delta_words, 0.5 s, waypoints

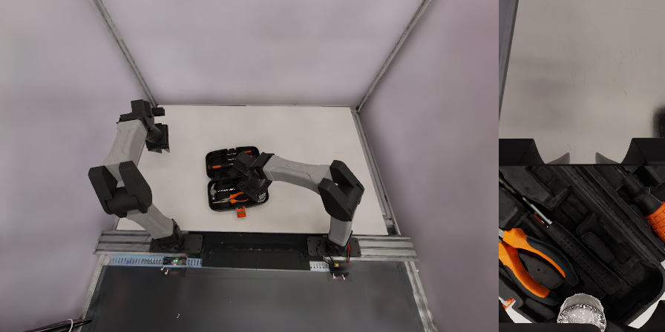R 44 805 314, -13 99 9, 59 1 81, 56. L -362 715 478, -5 92 39, 99 0 12, 30. Camera 843, 0 87 49, 100 0 0

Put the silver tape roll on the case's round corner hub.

R right 1 up 4 tipaway 0 close 41 L right 0 tipaway 0 close 1
